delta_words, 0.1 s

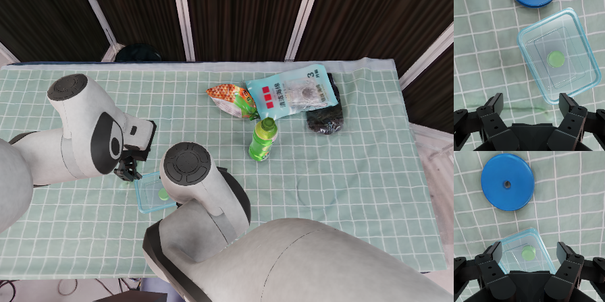R -91 716 166, -12 99 9, -16 7 -98, 72. L -218 734 254, 13 99 -7, -17 -5 -98, 73. Camera 842, 2 93 37, 100 -2 0

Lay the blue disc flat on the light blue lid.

R right 41 up 12 near 15 tipaway 3 ccw 26 tipright 6 open 1 L right 37 away 19 tipnear 5 ccw 26 tipleft 7 close 1
